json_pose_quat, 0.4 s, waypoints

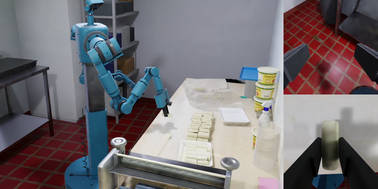R 390 -425 73, 22 -20 -96, -66 -75 0, 23. L 519 420 -71, 72 1 -69, 0 -100 -1, 72. Base. Head -46 49. Camera -394 -2076 876, 32 88 -34, 94 -35 0
{"right": {"position": [0.390, -0.425, 0.073], "rotation": [0.055, 0.924, -0.351, 0.138], "gripper": 0.023}, "left": {"position": [0.519, 0.420, -0.071], "rotation": [0.006, -0.921, 0.004, -0.391], "gripper": 0.072}, "base": [0.000, 0.000, 0.000], "head": [-0.800, 0.850]}

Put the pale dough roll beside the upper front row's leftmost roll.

{"right": {"position": [0.547, -0.403, 0.091], "rotation": [0.045, 0.945, -0.291, 0.140], "gripper": 0.021}, "left": {"position": [0.518, 0.420, -0.071], "rotation": [0.006, -0.921, 0.004, -0.390]}, "base": [0.000, 0.000, -0.001], "head": [-0.798, 0.849]}
